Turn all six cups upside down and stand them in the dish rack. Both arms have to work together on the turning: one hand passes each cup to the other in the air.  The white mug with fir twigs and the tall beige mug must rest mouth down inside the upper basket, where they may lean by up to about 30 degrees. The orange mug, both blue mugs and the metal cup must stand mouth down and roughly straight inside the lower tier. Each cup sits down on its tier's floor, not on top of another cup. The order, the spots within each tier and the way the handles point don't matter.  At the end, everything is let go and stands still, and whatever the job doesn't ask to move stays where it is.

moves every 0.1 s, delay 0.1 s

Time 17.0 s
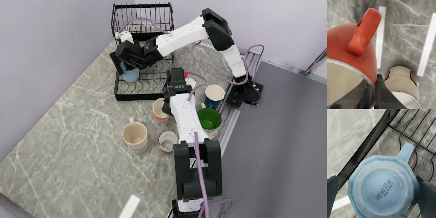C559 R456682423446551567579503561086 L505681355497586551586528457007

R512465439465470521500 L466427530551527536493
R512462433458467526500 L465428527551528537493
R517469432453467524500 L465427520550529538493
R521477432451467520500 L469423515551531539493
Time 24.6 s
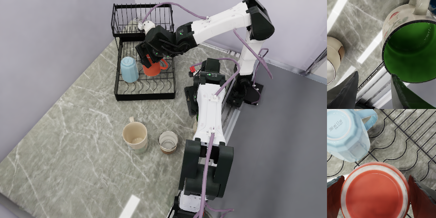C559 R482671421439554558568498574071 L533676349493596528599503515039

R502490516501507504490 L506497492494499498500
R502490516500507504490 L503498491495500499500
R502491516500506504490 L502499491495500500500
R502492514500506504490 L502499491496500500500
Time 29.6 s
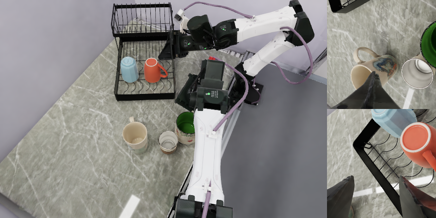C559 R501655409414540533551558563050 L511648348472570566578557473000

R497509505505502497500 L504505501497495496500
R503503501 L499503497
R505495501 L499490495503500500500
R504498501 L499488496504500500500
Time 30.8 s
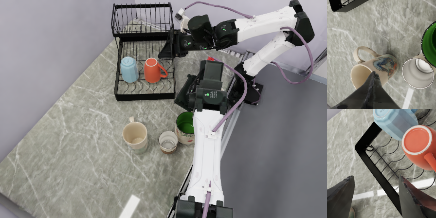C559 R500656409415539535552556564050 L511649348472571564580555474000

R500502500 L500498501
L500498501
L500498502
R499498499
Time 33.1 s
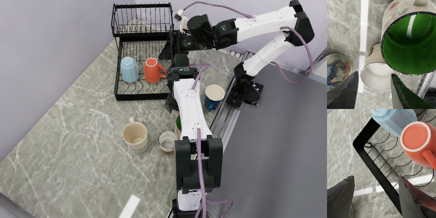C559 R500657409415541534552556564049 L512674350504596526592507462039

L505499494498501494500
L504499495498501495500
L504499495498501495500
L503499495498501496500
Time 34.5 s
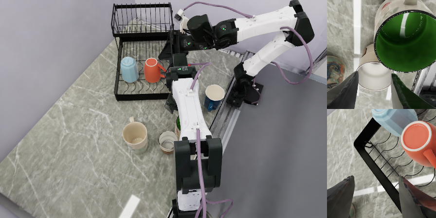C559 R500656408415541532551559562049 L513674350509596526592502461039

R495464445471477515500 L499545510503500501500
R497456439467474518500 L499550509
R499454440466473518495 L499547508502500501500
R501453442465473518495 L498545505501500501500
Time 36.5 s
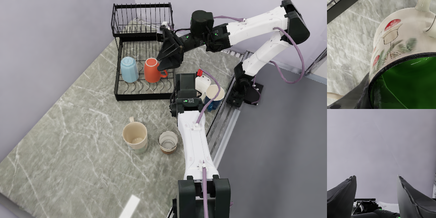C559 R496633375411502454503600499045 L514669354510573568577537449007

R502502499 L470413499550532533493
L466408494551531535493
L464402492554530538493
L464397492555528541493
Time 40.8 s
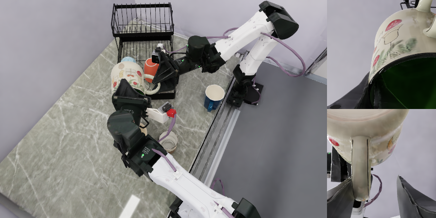C559 R489640356412493454495600494045 L472622347512500599500600500007

R481477486498501507500
R488477490499501507500 L502499500
R493477493499501507500 L502499500
R496477494499501507500 L502499500
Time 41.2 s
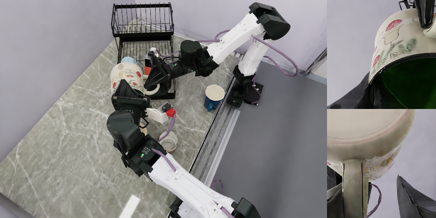C559 R485640354411493454495600494045 L472622347512500599500600499007

R496478495499501506460
R497480495499501506460
R497482495499501506467
R499493494503500504487 L502499500
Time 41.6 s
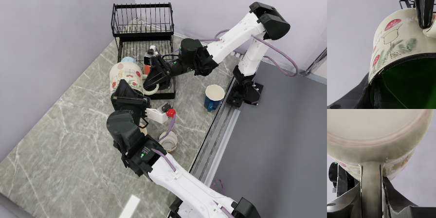C559 R484636354411489455493599490013 L472622347512500599498600500007

R499494493503500504487
R499494494503500504487 L502501500
R504475496500499511490 L504518498495502490514
R509456498497499518490 L507535496489505483514
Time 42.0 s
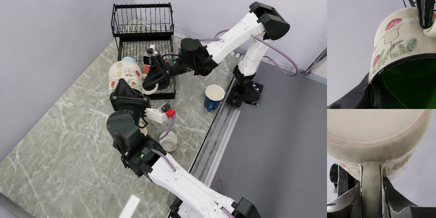C559 R484635354411488456491599491013 L471621347511499599497600501007

R509462500498499515490 L508538484488503480532
R508465503497498513490 L507541472488502480521
R502471516500503509490 L502548465484493471514
R496477530502508506490 L495560462479484462500
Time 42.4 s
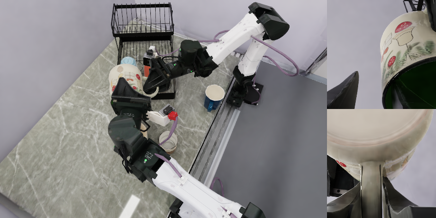C559 R484636351412489453490599496013 L473619340509499600503600501040

R491484548512519501490 L492569469475474454500
R487488565520529497490 L489573473472466450500
R490475577529534497490 L489569478473463451500
R494452580534533502490 L490572481473462451500
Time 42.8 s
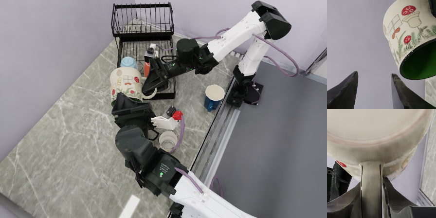C559 R481649362406513468507598520013 L474621332489508599532595495040

R499424579536526507490 L491583482471461451500
R502408578536520510490 L493587482470461452500
R504403579536516510490 L497589483469461453500
R506406579536513507490 L500589482468461454500
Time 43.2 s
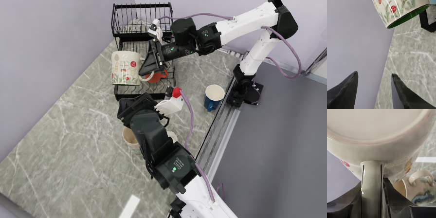C559 R480640378404527490519584551013 L475627332471524593560580498040

R507414579536510503490 L505588482466463456500
R507421579535508500490 L510586481465464457500
R502433581534508496490 L514584480463467458500
R501446581534507493490 L519584479461469458500
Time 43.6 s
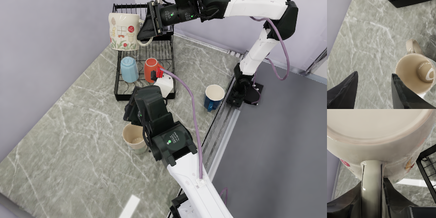C559 R479618403406533511528554579013 L477642336463556574587548508040

R499458583533507490490 L522580477460471458500
R498462585533508490490 L526576476459474458500
R493469588532509492490 L525572477460478460500
R489473591532511494490 L525568477461481462500
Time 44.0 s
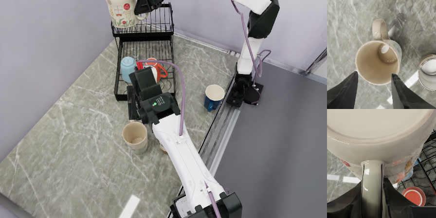C559 R476614424414544524537524590013 L479654339470579554595522521040

R486484585528512497490 L520555476467488471500
R484491580524513500490 L515543476474494479500
R489489558515511505490 L513531471479498485500
R492479540509509510490 L512523469482499489500
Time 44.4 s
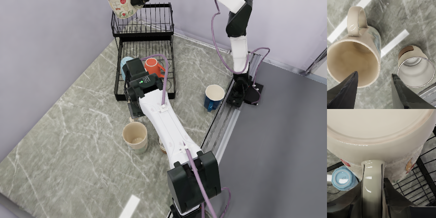C559 R470625447426554541543491590013 L481664343483591537595506529040

R496462525505507517490 L512522469483500490500
R498450517504507520490 L513523469482500490500
R499446516504507522490 L513524468482500490500
R500446516504507522490 L513524468482500490500
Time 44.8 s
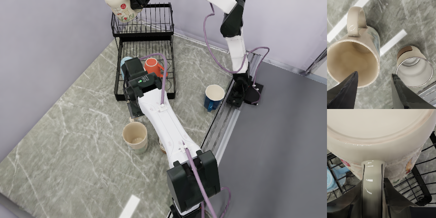C559 R469628450429556542543487589013 L481664343483592537595506530040

R500446516503507522490 L512523470483501491500
R499446516503507522490 L511519472485501492500
R499448515503506521490 L511514476487501494500
R500450512503506520490 L510510480490501496500
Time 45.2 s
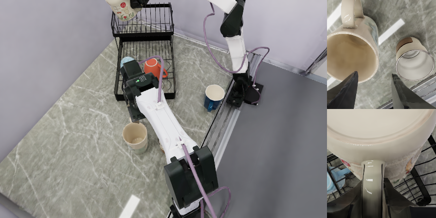C559 R469627452428554544545488588013 L482668339488595528595503531040

R499454506504504518490 L507506486493501497500
R498461500503501515490 L504504491496501499500
R495472498503499511490 L502501496
R493487498502499506490
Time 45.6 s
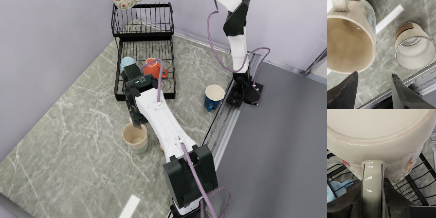C559 R471615454424542549551492586013 L484670335491597522595502530040

R491502499 L500498501
R492512499499498497490 L499498502
R494515500499499496490 L499498502
R495515501499499496490 L499498501
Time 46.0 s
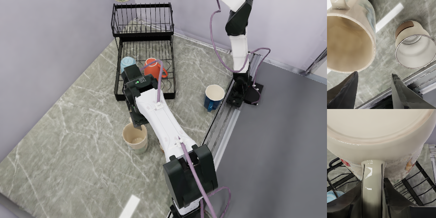C559 R470612454422537550551494586013 L484670335491597522595502530040

R495515500499499496490 L499498501
R495515501499499496490 L498498501
R495514501499499496490 L498498501
R496513501499499496490 L499498501
R498508500 L499498501
R501502498 L499498501
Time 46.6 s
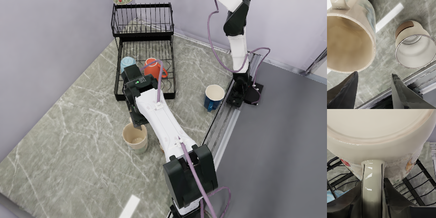C559 R468616455423540549551493586013 L484670335491597522595502530040

R503497497 L499498501
R503495498 L499498502
R503494499 L500498501
R503493499
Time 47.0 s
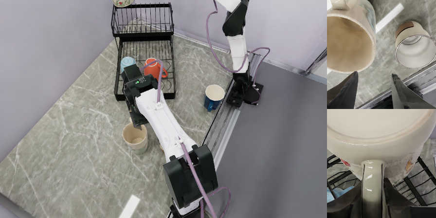C559 R468617455423542549550493586013 L484670335491597522595502530040

R503494498
R502494499
R502496499
R502496500
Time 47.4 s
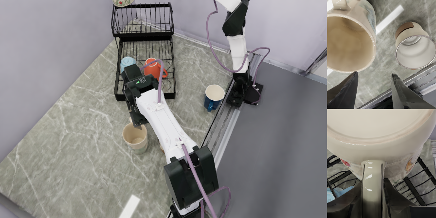C559 R468616454423542548550492586013 L484669335490597523595502530040

R502497499
R499495500501500504490 L497503504501500500500
R497494501502500506490 L494505508503501501500
R495507501503501506490 L492517510504501502500
R495519500503501505490 L490529510504501502500
R496535500503500502490 L491539506
R495543501502501501490 L492540505502500501500
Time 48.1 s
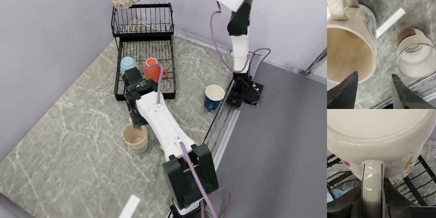C559 R468623454423541548550492586013 L483677336490597524596503529040

R495545500502501501490 L494537504502499501500
R497544500502501502490 L496533502501499500500
R499535499502501502490 L497524500500499500500
R502524498502501502490 L498517498498499499500
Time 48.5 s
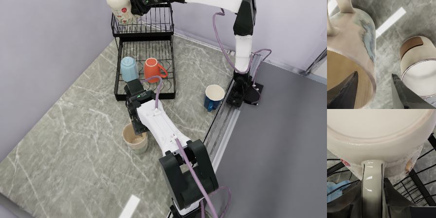C559 R468641454425547547549490587013 L483687335490597523596503529040

R502511499502501503490 L498510499499499499460
R502509500502501502490 L497507499498499499460
R502509500 L497501497498499500474
R502508500 L497495495497499500493
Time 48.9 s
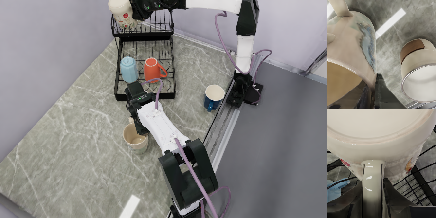C559 R469643454424545548549491587013 L483688335490597524596503528008

R502508500501501500532 L499482497499498499493
R502508500501501499532 L501469498500497497493
R505508499500502498530 L501454508511491494493
R512525496498502491500 L499442521522484492493
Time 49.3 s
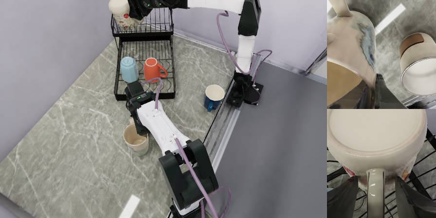C559 R468634454420534549550492586044 L484684334492597522596501529008

R521537488494501485500 L498436526534475487493
R528538481492500483500 L499429527542469484493
R533533468485495486500 L498425526546466480493
R536531458478490488500 L497424527547466479493
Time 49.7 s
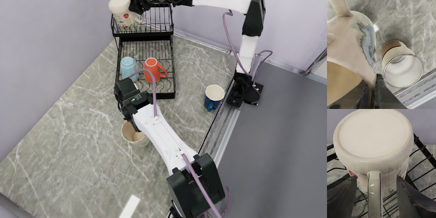C559 R471627452418530549550494586044 L483670337493588547583479552008

R535533448464484493512 L497427525546468475493
R532537441454479497512 L496429524545470474493
R528545437446478498521 L493427522547472473493
R525549437442479497513 L491422521548474475493
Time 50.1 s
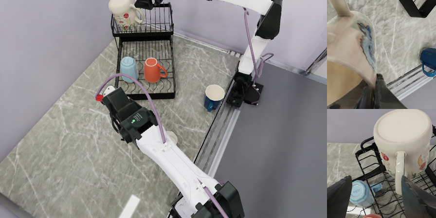C559 R481617438407525528533521592059 L482656339489570571552444564008

R518550433441479496521 L489417518551475477493
R512546430441480496513 L487413517552477480493
R506544428442480495516 L487411513554479483493
R501540428442480495508 L485409510554480485493
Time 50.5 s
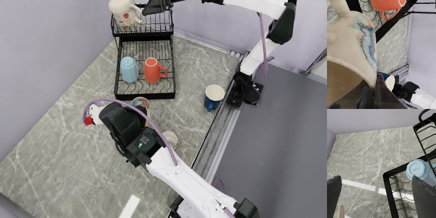C559 R486618424402521502514558580080 L479646340478549585521418553008

R496538426443479493506 L487414506552482488493
R493536423445477492500 L489417503549484491493
R492535424447475490500 L494433502537489498493
R492534426450474489500 L497448502526494503493
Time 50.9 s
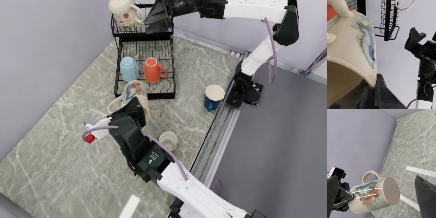C559 R485619400404505472492590543086 L476635341464522591493403521008

R492539431455475486500 L499454503519497507493
R489548436460475482500 L500458503515499509493
R487560454472482478500 L501459503514500509493
R487567470483488475500 L501458503514501510493
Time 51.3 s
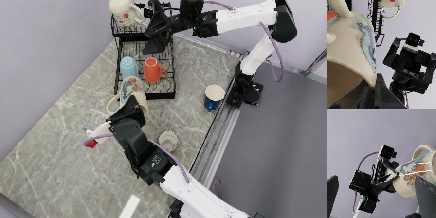C559 R485619380415489449483598507086 L476634341461519590490402517008

R489562486491494477500 L501458503514501510493
R491557494495496478500 L501458503514501510493
R491557496496497478500 L501460502513501511493
R490560496496497477500 L502463502511501510493
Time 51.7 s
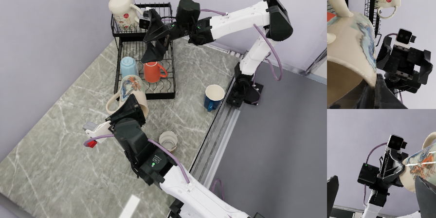C559 R484619377417487446483599502086 L475632341461516591490401513008

R490560497497498477500 L502467501510501510493
R490561497497498477500 L502472501508501508493
R490557497497498478500 L501476500507501507493
R493543497498498482500 L500481500505501506493
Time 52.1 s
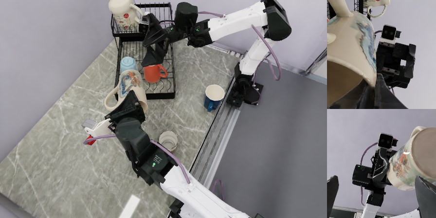C559 R483626377416491446490599500086 L476628342461510591494401508008

R497525498499499488500 L500487500503501504493
R501510499500500493500 L500493500
R502503500500500497500
L499504500
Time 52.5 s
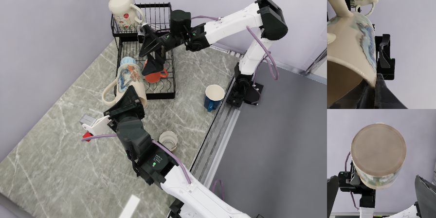C559 R481635376416502445504600498086 L476623342462503592499400503008

R502497500 L499506500
R501495500 L499506500
R501495501 L498506500
R501495501 L498506500
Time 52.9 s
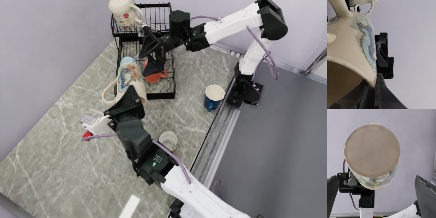C559 R482635376416503445504600498086 L476623342462503592499400503008

R501495500 L499506500
R501495500 L499505500
R501496501 L499505500
R500497500 L499505500
R500499500 L500504500
L499503500
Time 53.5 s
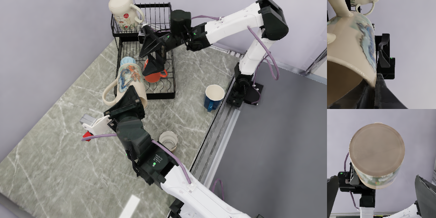C559 R482635376416502445504600498086 L476623342462504592498400504008

L499503500
L500502500
L500501501
L499501500
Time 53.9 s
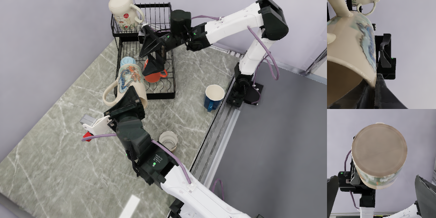C559 R482635376416502445503600498086 L476623342462505592498400505008

L499501500
hold
hold
hold
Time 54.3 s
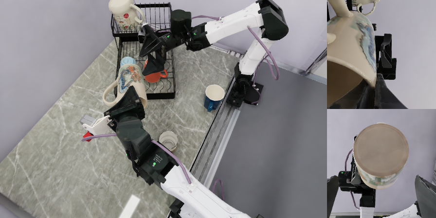C559 R482634376416501445502600498086 L476623342462505592498400505008

R498500498499501500500
R496500496499502500500
R489501485498502500500
R482503476497502499500
R471505473497501498500
R461506474497501497500
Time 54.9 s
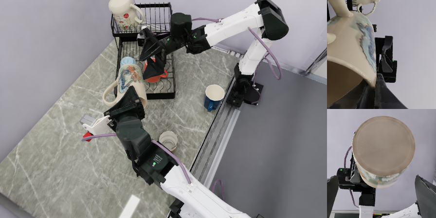C559 R481635370418500443502600498086 L476624342462505592498400505008

R460499482498503499500
R465492486498503501500
R476492491498503501500 L502499501
R481494495 L502499501
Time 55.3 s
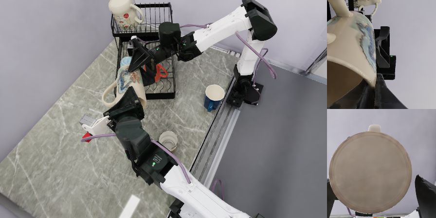C559 R472637362419501442504600497086 L476624342461506592498400506008

R486495499 L502499501
R488494501 L502499501
R488495501 L502499500
R489495501
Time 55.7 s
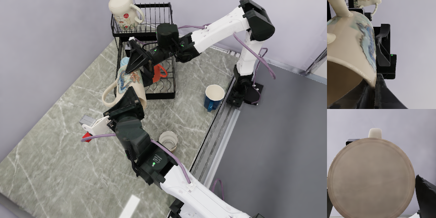C559 R472637362418501442504600497086 L476624342461506592498400506008

R489495501
R491496501
R495497501
R498499501
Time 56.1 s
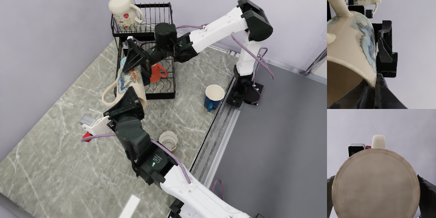C559 R469636362417500444503600496086 L476624342461506592498400506008

hold
hold
hold
R500501500501499500460
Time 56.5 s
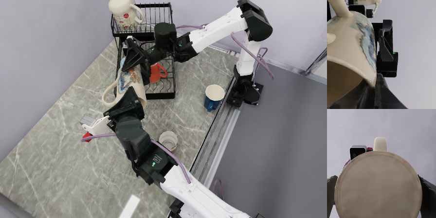C559 R469635362417500444503600496086 L476624342461506592498400505008

R500501500501499500460
R500499500500499500460
R500500500500499500460
R500500500500499500460
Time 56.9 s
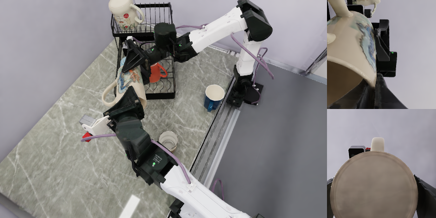C559 R469636362417501444504600496079 L476624342461505592499400505008

R503484500498499505490 L504519498494502495514
R505468500496499510490 L507537496489504489514
R505472502498499509490 L513535484489507490532
R504475504499499508490 L518537475489510491521
